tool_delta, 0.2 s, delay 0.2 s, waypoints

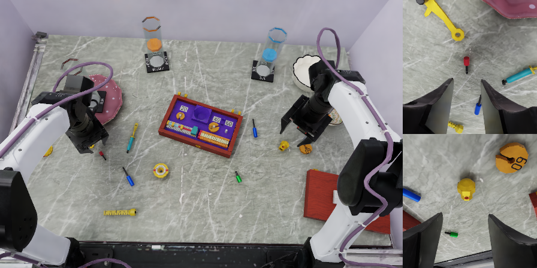R 308 776 338, -1 100 0, 74 1 -67, 56. L -265 786 302, -13 98 16, 78 0 62, 35. Camera 851, 4 92 40, 100 -5 0

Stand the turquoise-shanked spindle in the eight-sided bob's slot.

R501500500500500500499 L503501494499496498499
